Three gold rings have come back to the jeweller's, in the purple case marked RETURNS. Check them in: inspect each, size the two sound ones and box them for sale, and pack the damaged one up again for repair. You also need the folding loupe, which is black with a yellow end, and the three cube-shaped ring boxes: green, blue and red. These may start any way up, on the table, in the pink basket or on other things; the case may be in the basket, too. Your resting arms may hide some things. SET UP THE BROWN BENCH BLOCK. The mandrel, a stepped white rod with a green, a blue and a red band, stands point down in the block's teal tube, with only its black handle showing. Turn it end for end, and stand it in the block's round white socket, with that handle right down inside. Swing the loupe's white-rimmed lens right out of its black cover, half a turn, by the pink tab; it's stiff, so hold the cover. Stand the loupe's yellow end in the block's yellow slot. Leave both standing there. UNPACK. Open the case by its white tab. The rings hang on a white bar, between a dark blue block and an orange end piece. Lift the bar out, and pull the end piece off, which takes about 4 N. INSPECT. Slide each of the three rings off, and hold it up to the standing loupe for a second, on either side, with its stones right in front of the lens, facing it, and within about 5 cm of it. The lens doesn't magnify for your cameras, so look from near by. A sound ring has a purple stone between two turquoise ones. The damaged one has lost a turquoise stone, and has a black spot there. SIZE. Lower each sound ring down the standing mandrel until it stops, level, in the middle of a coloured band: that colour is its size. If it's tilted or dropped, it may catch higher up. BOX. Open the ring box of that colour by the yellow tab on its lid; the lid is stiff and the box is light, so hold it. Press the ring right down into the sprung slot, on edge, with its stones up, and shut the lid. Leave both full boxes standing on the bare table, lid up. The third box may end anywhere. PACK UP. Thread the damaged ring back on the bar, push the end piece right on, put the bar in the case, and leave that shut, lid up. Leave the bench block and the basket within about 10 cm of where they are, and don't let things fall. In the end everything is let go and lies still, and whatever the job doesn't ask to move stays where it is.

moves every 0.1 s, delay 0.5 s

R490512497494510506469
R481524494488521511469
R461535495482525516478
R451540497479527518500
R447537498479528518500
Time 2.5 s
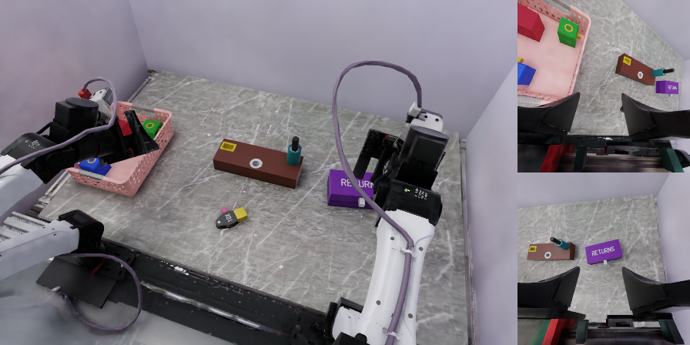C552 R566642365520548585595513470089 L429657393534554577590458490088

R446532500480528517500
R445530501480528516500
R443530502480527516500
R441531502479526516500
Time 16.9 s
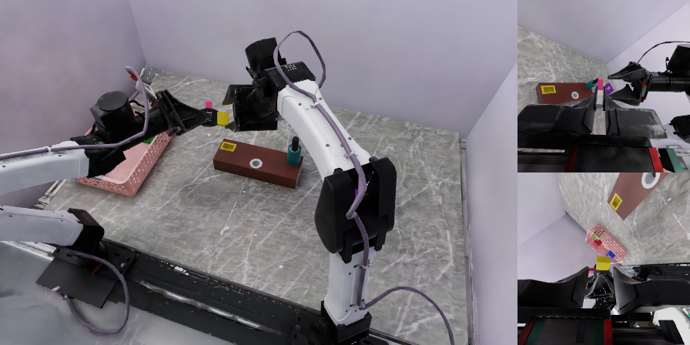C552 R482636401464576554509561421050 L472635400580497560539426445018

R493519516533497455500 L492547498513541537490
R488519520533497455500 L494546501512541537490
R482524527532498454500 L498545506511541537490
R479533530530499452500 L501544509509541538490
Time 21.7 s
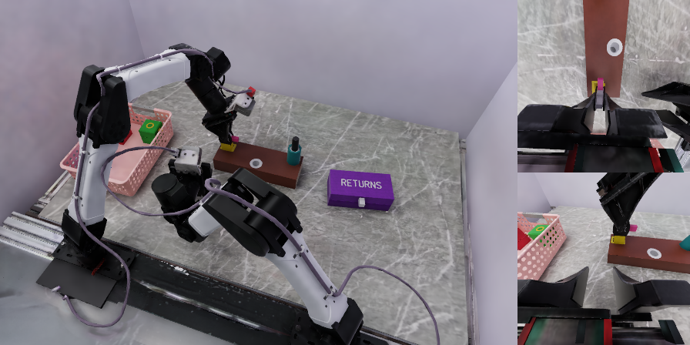C552 R459683400514509598599500485050 L479678421551583478469495405018

L500493508503501498490
L501493508503501498490
L501493508503500499490
L501493508503500499490
L501493507503500499490
L501493507503500499490
L500494506
L499496505
L498498503
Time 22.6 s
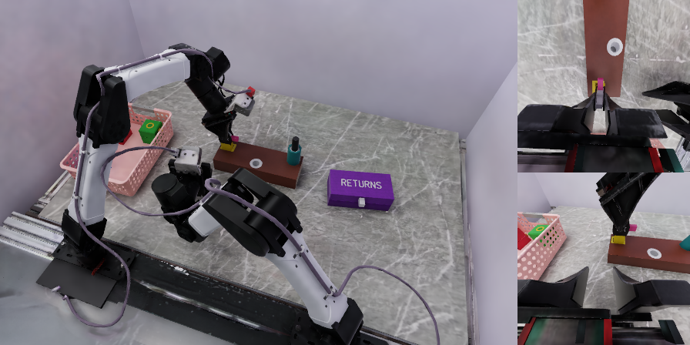C552 R459683400514509599599500485050 L479678421551583478468495405018

L499500501
L499501499
L499502498
L499501498
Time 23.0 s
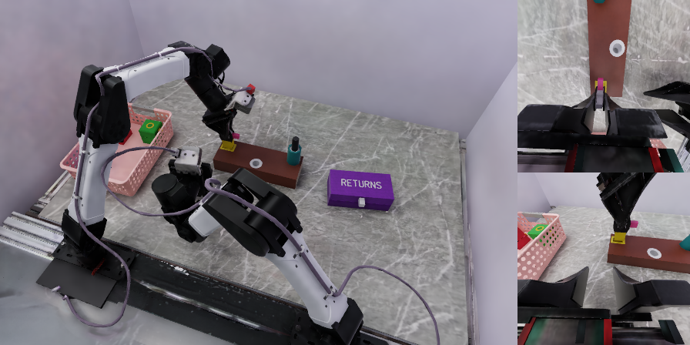C552 R459683400514510598599500485050 L480676422552583480468498405018

hold
hold
L499504498
L500506497
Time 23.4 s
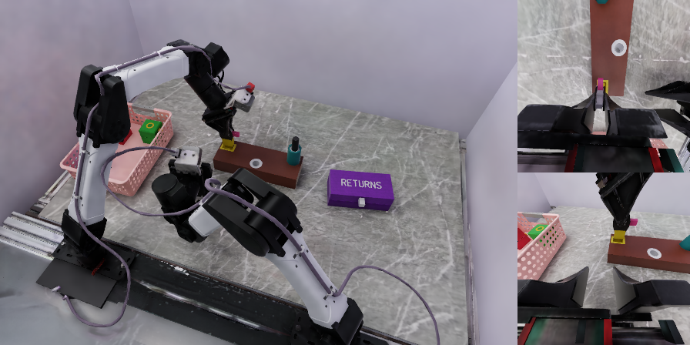C552 R459683400514509599599500485050 L480676423553583481468498405018

L500507497
L500510497
L502509499500500501490
L502507500
L503505501
L502504501
L502504501
L502504501
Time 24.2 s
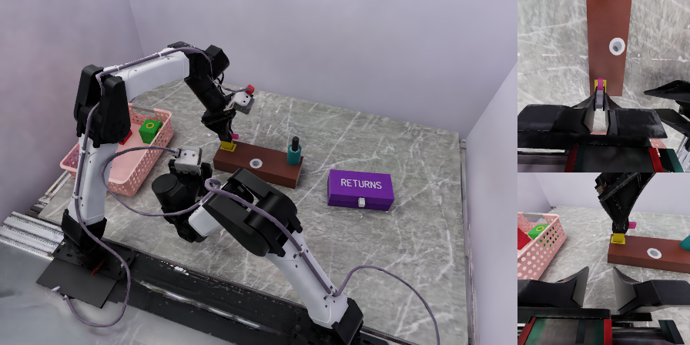C552 R459683400514509599599500485050 L479677422552583479468496405018

L502504501
L502504501
L502504500
L501504499
L500503498
L500502498
L500501498
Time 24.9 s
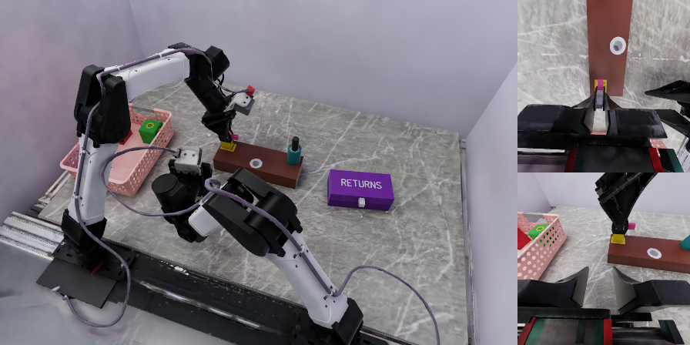C552 R459683400514509599599500485050 L479678423552583480468497405018

hold
hold
L501502500500499499490
L501505501
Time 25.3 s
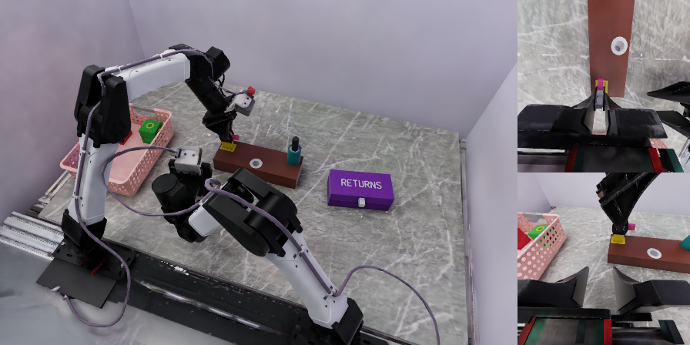C552 R459683400514509599599501485050 L479679423552583480468497405018

L501507500
L500506500
L500506499
L499505499
L499503499
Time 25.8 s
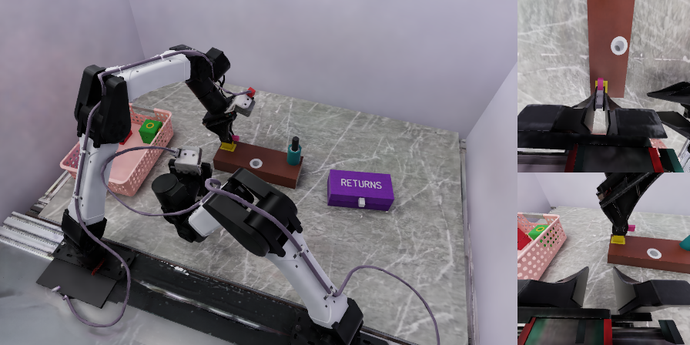C552 R459683400514509599599501485050 L479680423551583480468497405018

L500500500
hold
hold
hold
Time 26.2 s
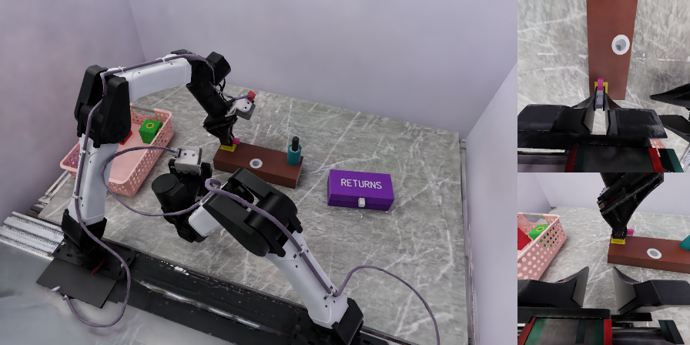C552 R459683400514509599599501485050 L479682423552583481469497405018

R504497506504502516474 L500500500500500500522
R508494511508503532474 L500500500500500500522
R515492515511505545481 L489489500499500501521
R520491519512506551500 L478478500498500503500
R523490521513507553500 L465469508498497502500
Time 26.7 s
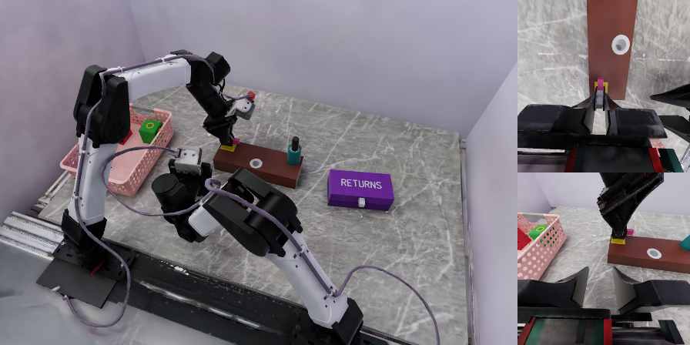C552 R459683400514509599599501485050 L479682423552583481469498405018

R522490520513507553500 L457461518500493501500
R520491518513507553500 L444461531501487500500
R520492517513506552500 L435461535502484499500
R522493518513506552500 L432459538503483499500
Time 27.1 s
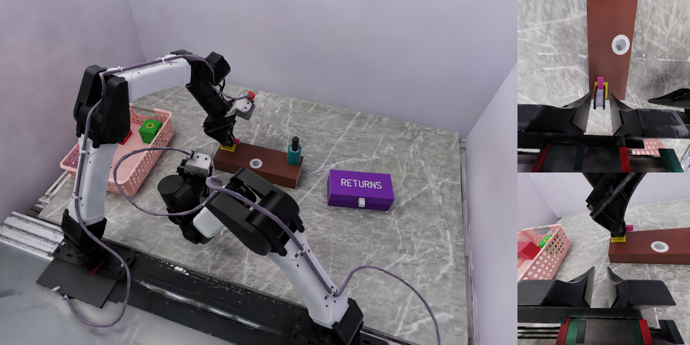C552 R461682401515508599596525484025 L479682422551583480469497405038

R523494518512506551500 L432457539504482498500
R524496518511507548500 L440457536506484498500
R524498517510507545500 L447463531505486498500
R522500515509506540500 L466475516503492499500
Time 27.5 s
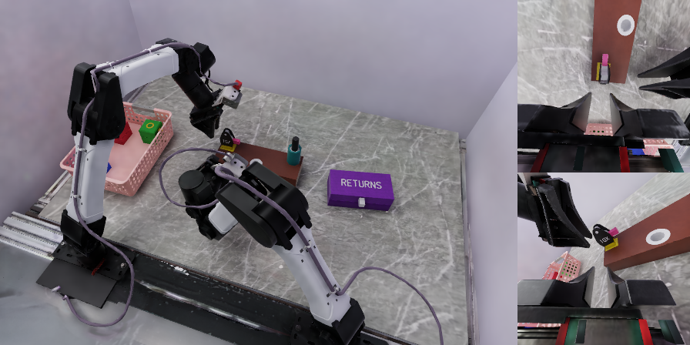C552 R470680406521505598572567481025 L467677428551584482478493403039

R522504514507505535500 L483484505501497500500
R515506510504503523500 L494493498
R509509506502502514500 L499494496
R504511503499500506500 L499494498
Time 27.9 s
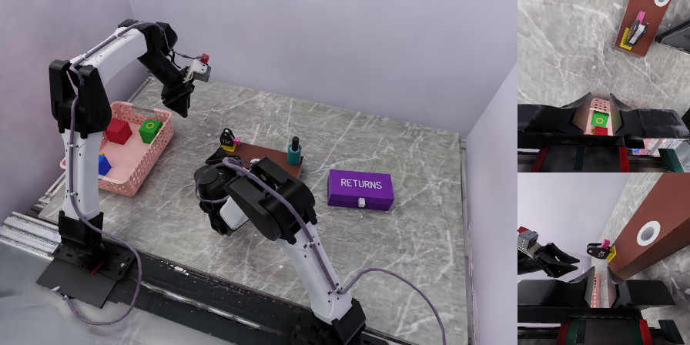C552 R477678411526505596533594486025 L447669442554584496499496400039

R502512501 L499493499
R502513501 L499493499
R502513501 L499496499
R502512501497500498500 L500498499
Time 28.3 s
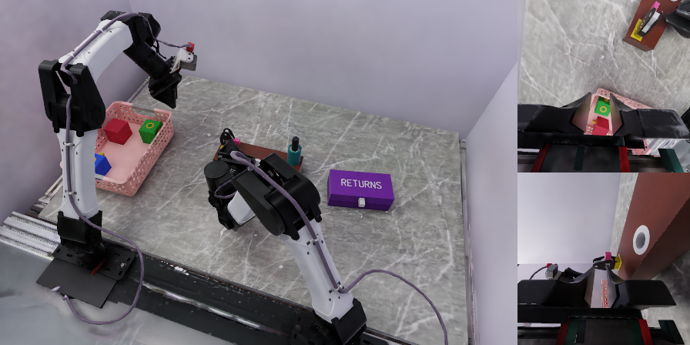C552 R484675415530505595500600494025 L441665446555584501505497400039

R503511501497501498500
R503510501498501498500
R502509501
R501508500
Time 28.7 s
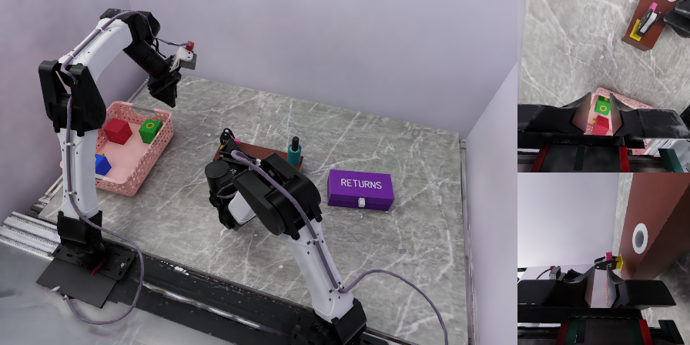C552 R484675415529506595495600495025 L440664446555584500504498400039

R500507500
R500505500
hold
hold
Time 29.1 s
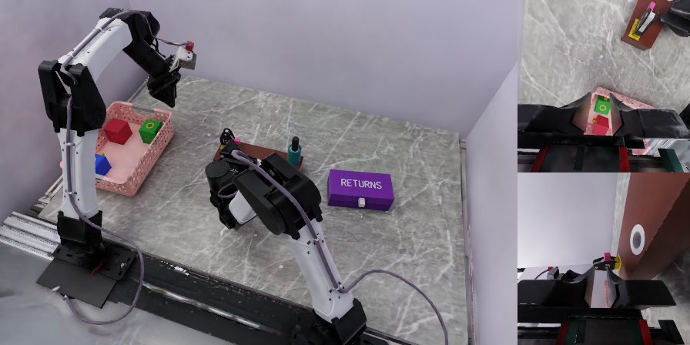C552 R484676415529507595495600494025 L440664445555584500504497400039

R500498501
R500498501
R500498501
R500497500
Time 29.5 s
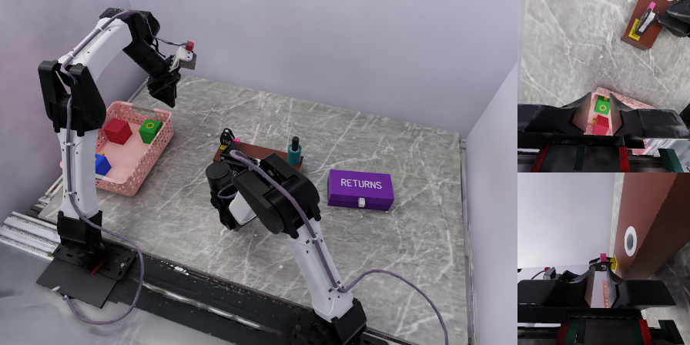C552 R484679415529508595497600493025 L440664445555584500504497400039

R500497501
R500497500
R500497500
R500497501
R500497500
R500498500
hold
R502500507
R503502512
R504503515
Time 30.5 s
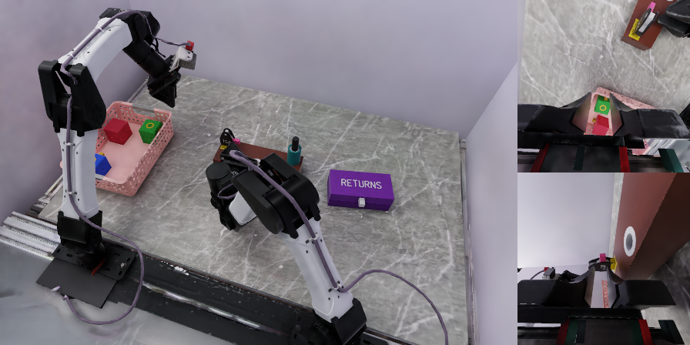C552 R484679415530508595497600493025 L440664445555584500504497400039

R504505511
R502506509
R499505508499497500500
R498504509499496500500
R500504510499497500500
R500504510499497500500
R499505509499497500500
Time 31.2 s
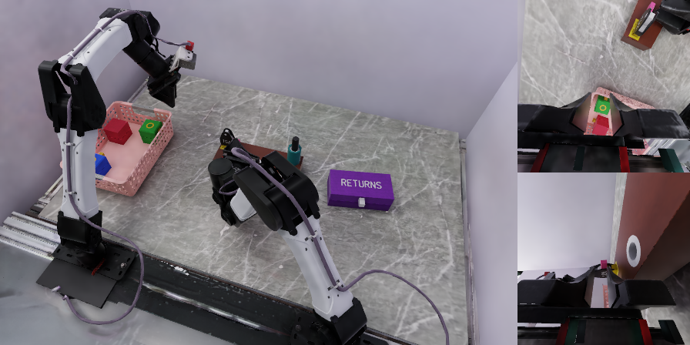C552 R486679419532507594496600494025 L440664445555584500504497400039

R499505508499497500500
R500505507
R500505506498497499500
R500505506498497499500
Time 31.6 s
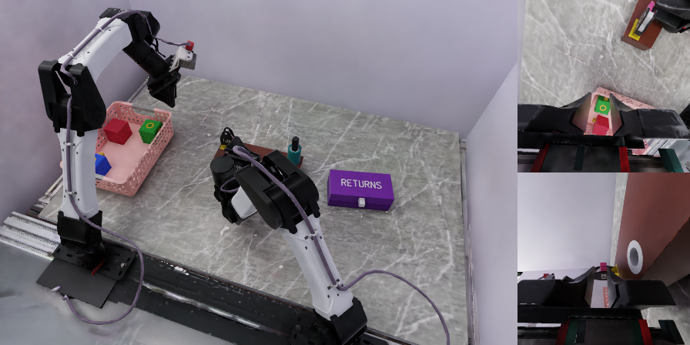C552 R487679421532507594496600495025 L440664445555584500504498400039

R500505506498497499500
R500505506498497499500
R500505505498498499500
R499505503
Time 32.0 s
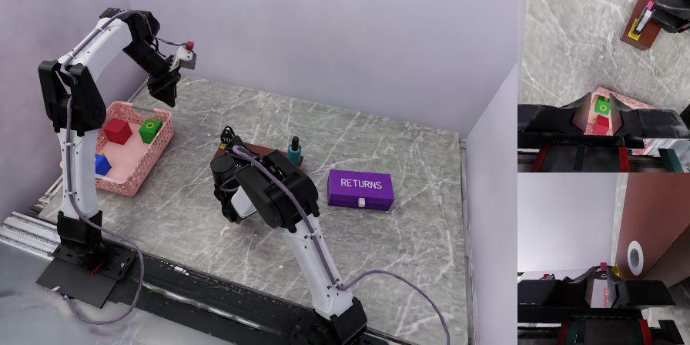C552 R487679421532506594496600495025 L440664445555584500504498400039

R499505502
R499505501
R499505500
R499505500
R499505499
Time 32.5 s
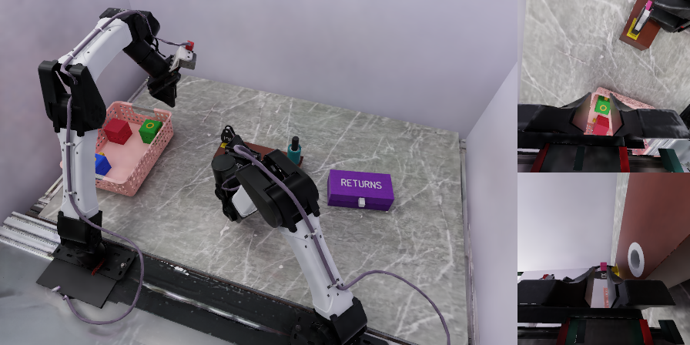C552 R487679422531506595496600495025 L440664445555584500504498400039

R499505499
R498504500499497500500
R497499498500495500500
R496495497502495501500
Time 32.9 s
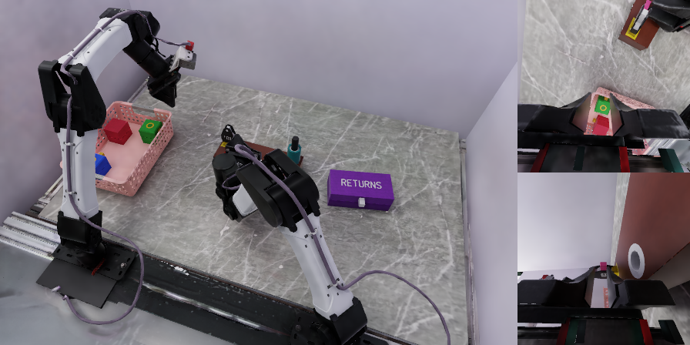C552 R487679423531506595496600495024 L440664445555584500504498400039

R497495497502496502500
R498495496502498502500
R499494496502498502500
R499494496502498502500
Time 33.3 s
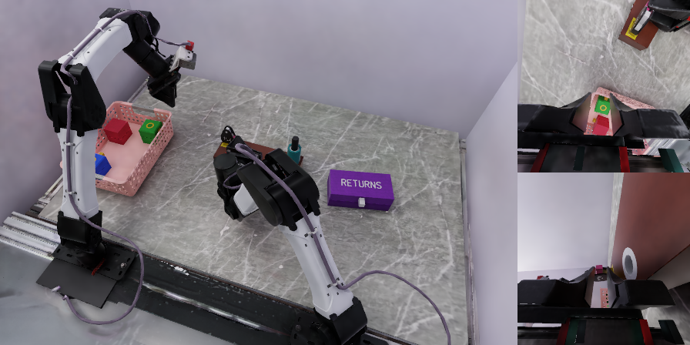C552 R487681424529508595497600492024 L440664445555584500504498400039

R499494496502498502500
R499495496502499502500
R500495497
R500496498
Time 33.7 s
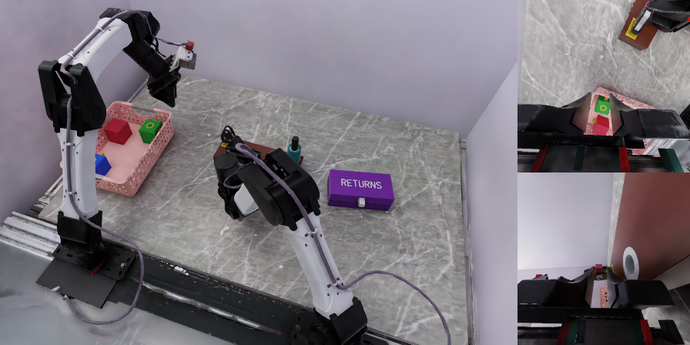C552 R487681424528508596498600492024 L440664445555584500504498400039

R500496498
R501497498
R501497498
R500497499500501501476
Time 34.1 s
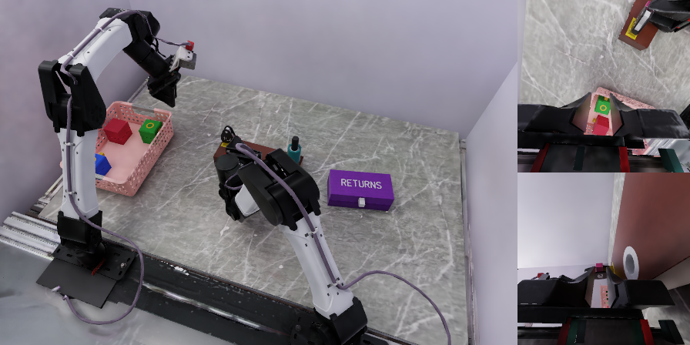C552 R486681424526508596497600493024 L440664445555584500504498400039

R500497499500501501476
R500497500500501500486
R500498500500500500488
R501498500500500499488
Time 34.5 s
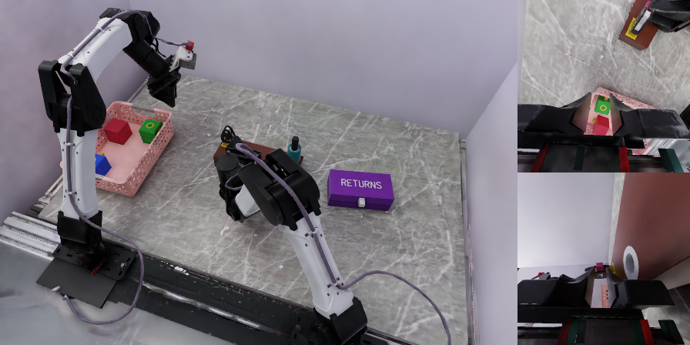C552 R486681423525507597497600493024 L440664445555584500504498400039

R501498500500500499488
hold
hold
hold
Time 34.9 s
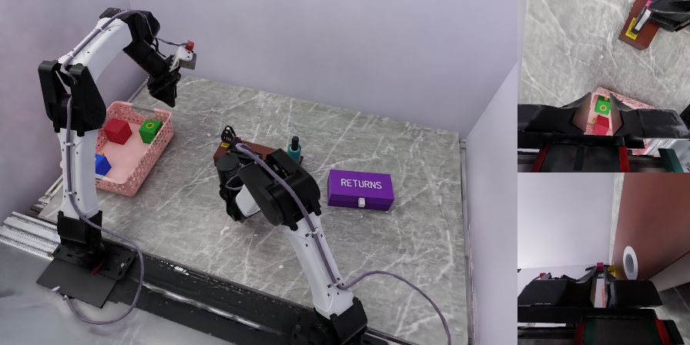C552 R487681423525508596496600493013 L440664445555584500504498400039

hold
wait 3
R501497499498500486490
R502495497496500473490
R503492497495500463490
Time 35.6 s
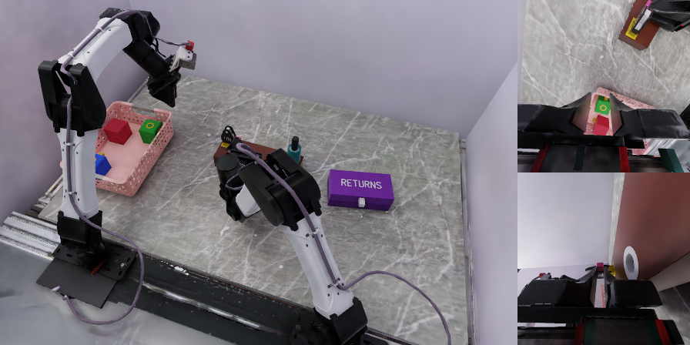C552 R487680423525508596496600493013 L440664445555584500504498400039

R505491498494500459490
R506490499494500458490
R506490499493500458490
R505491499492499458490
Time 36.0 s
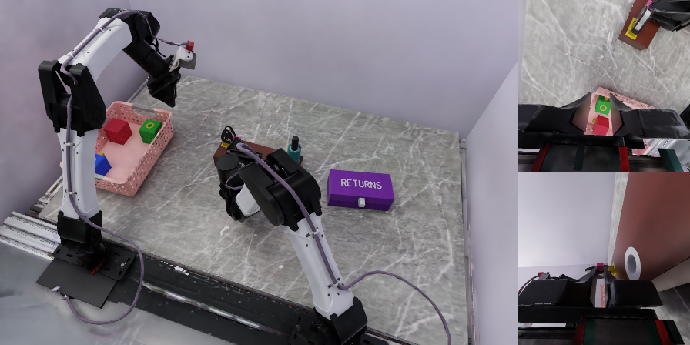C552 R487680423525507596502600492013 L440664445555584500504498400039

R503492500491499457490
R501492500490499457490
R500492501489499457490
R498492502488500457490
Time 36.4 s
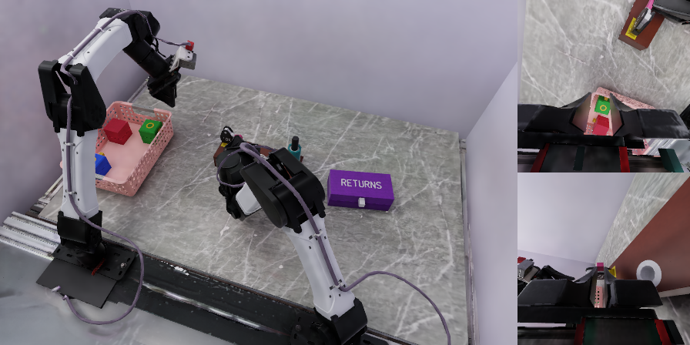C552 R487676422526503597536593488013 L440664445555584500504498400039

R498492504487501457490
R496492504487501457490
R496492505487502457490
R494492505487501457490
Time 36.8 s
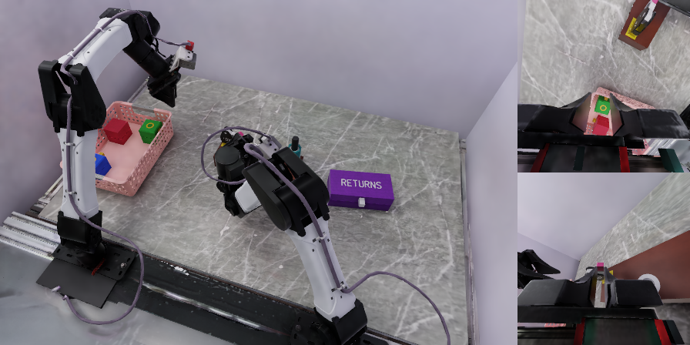C552 R487672422524500597567572483013 L440664445555584500504498400039

R494493505487501457490
R493494505487501458490
R492494505488502458490
R491495506489502458490
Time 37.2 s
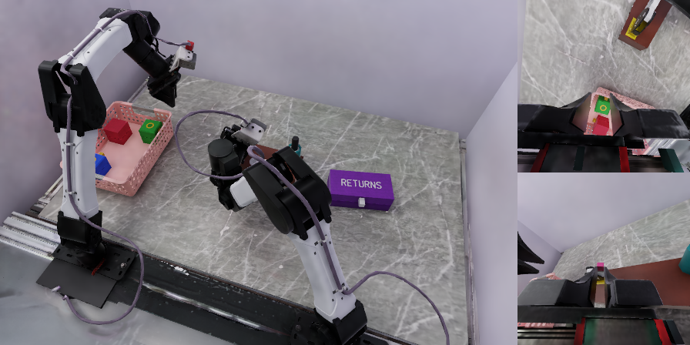C552 R486669422524499597588542479013 L440664445555584500504498400039

R490496507490503459490
R489497508491503461490
R488499509491503462490
R486501510493503469514
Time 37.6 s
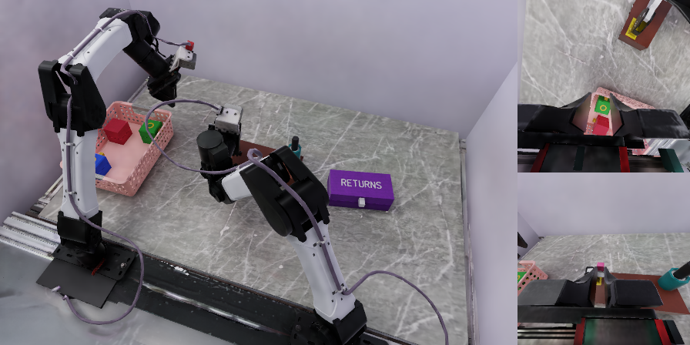C552 R483666423523501597597503477014 L440664445555584500504498400039

R484502510495502476512
R480503511498502487510
R476508510499502494500
R472515509
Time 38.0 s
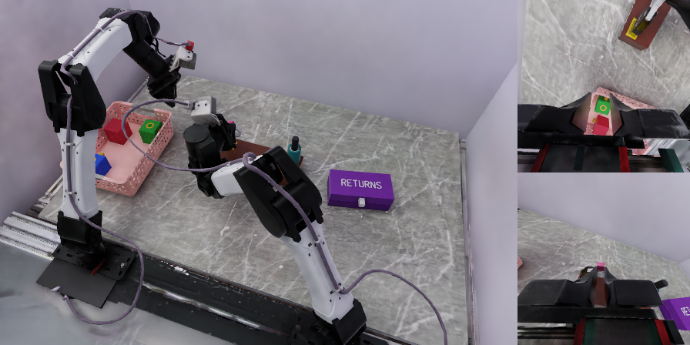C552 R479664423523503597591464480014 L440664445555584500504498400039

R471520509498501499500
R473525508
R475527508499500500500
R483526506
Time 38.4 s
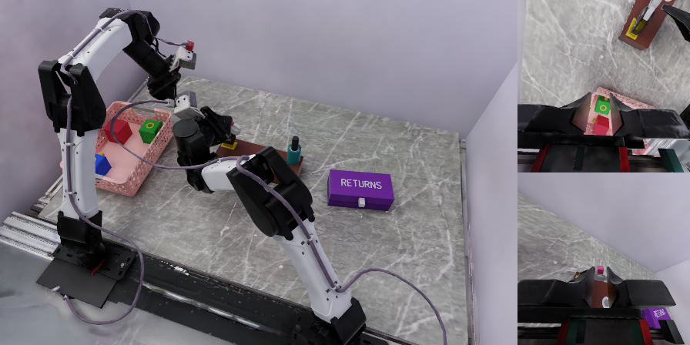C552 R475660426524501597581445480025 L440664445555584500504498400039

R489524504
R493519503
R495515503
R494514503
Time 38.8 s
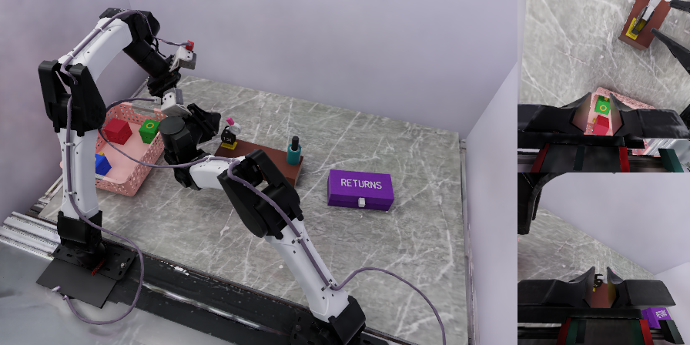C552 R468660428524500597580444480024 L440664445555584500504498400039

R495514502
R496511501
R498504500
R499497500
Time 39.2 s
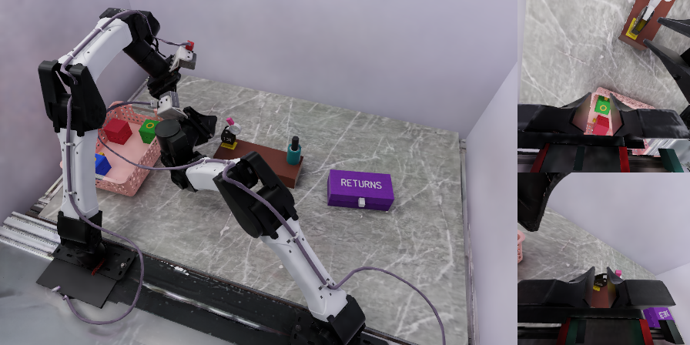C552 R466663428524501597580443481024 L440664445555584500504498400039

R500494501502500503500
R500494501502500503500
R500495501
R500495501
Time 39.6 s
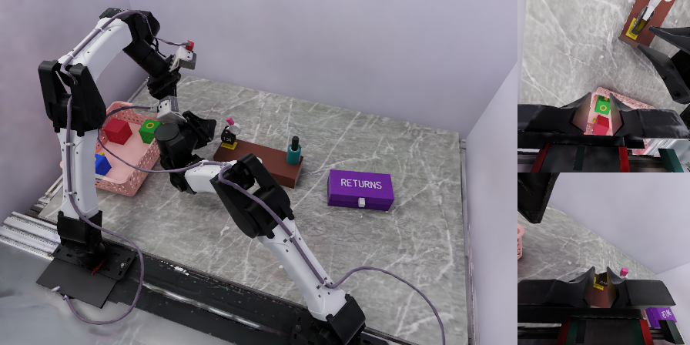C552 R465668429524502597579442481024 L440664445555584500504498400039

R500496500
R501497500
R501498500
R501498500
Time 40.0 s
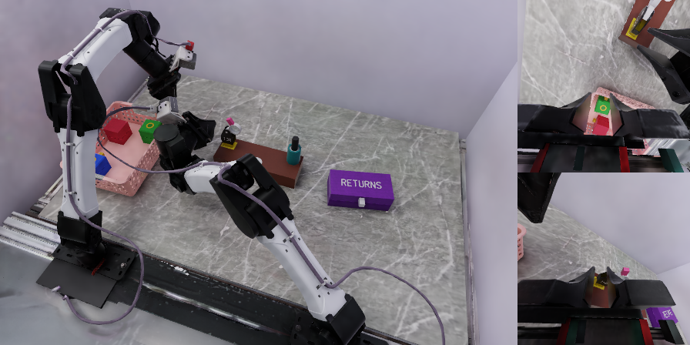C552 R464668429524501597580442481024 L440664445555584500504498400039

hold
hold
hold
hold
